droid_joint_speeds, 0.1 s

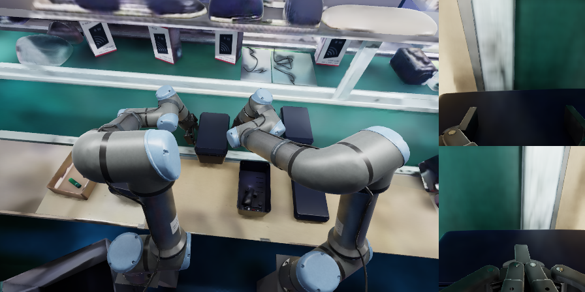R joints -57 -113 -101 -44 108 124, 567 2 114, 0 37 -93, -100 1 1, 0. L joints -81 -108 -108 -58 69 -82, 564 163 98, 1 -37 -93, 100 2 0, 88. Camera -117 6 1022, 57 4 -82, 9 -100 2

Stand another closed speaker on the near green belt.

[-0.07, -0.10, 0.16, -0.09, 0.01, -0.07, 1.00, -0.04, -0.13, 0.19, -0.05, 0.00, -0.04, 0.00]
